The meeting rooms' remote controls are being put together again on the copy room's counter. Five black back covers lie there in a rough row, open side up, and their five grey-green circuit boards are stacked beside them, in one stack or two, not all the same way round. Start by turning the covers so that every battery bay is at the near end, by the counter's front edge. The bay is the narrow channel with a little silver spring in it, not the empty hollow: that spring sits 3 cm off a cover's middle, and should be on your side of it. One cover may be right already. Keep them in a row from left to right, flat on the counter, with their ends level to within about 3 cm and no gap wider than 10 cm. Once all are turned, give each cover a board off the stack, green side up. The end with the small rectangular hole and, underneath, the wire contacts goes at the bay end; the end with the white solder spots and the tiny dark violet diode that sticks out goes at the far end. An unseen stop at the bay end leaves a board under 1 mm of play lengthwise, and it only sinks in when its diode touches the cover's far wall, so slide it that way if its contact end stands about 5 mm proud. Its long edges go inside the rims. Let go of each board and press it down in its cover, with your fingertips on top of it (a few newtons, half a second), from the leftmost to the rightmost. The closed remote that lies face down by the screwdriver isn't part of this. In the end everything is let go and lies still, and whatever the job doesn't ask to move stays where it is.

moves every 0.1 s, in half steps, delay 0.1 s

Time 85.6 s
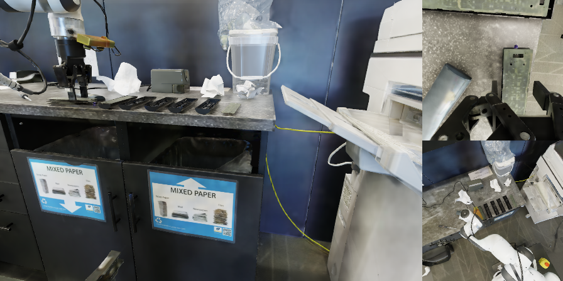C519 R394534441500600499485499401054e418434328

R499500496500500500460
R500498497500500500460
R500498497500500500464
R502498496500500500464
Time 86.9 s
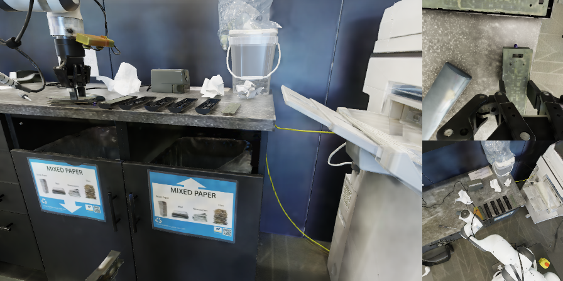C519 R394532441500600501485501401036e419432327

R523460494497532500490
R531470492496542498490
R539482489496548501490
R543492488496550501490
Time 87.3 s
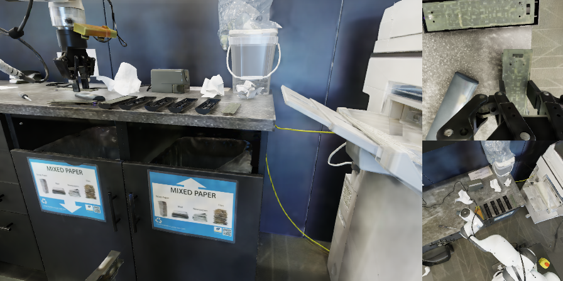C519 R398527442502600502469502405036e419430326

R545496487495552504490
R546496489495552504490
R545496490497552502490
R543496491497552502490
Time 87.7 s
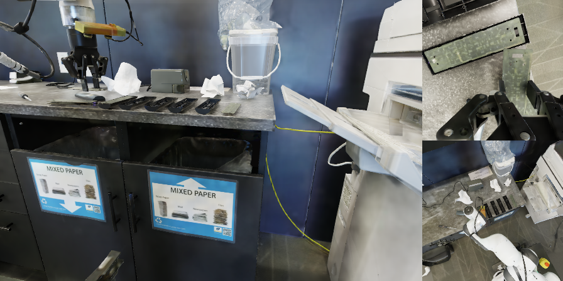C519 R406527441503600500448502414036e420428325

R541496492498552504490
R541496492498552504490
R541496492498552504490
R541496495498552504490
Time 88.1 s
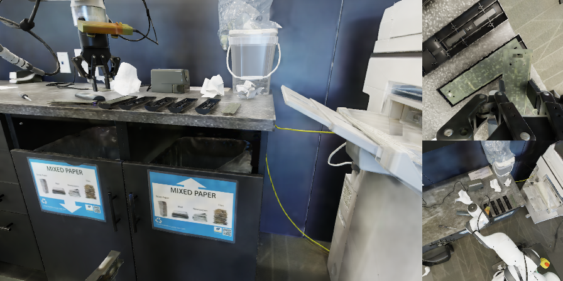C519 R415527440503600499425502434036e422427324

R541496495498552504490
R539496496498552504490
R541496495498552504490
R541496495499552506490
